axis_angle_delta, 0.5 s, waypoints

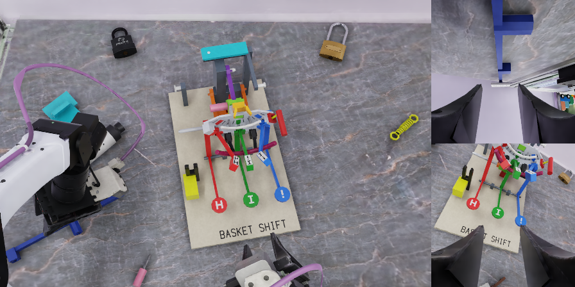R 137 -55 220, 94 31 -17, 35 -87 36, 41. L 215 338 70, -20 32 -92, -86 -50 2, 40. Camera 5 6 868, 42 1 -91, 0 -100 -1

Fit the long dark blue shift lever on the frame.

right position: 0.0 0.0 0.0; rotation: 1.00 0.10 0.00 0.2; gripper: 4.1
left position: 0.0 0.2 -1.3; rotation: -0.56 -0.82 -0.09 0.4; gripper: 4.0
